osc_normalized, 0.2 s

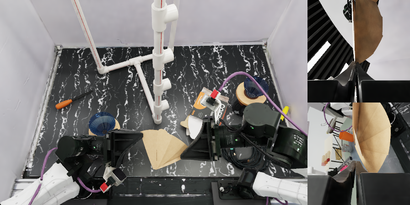R 27 -48 380, 3 97 -24, 61 -21 -77, 0. L 72 76 369, -21 -94 28, 51 -35 -78, 0. Camera -171 20 976, 50 2 -86, 1 -100 -2

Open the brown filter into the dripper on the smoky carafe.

[0.039, -0.061, 0.012, 0.039, -0.009, 0.030, 0.70, 0.000, 0.000, 0.000, 0.000, 0.000, 0.000, 1.00]
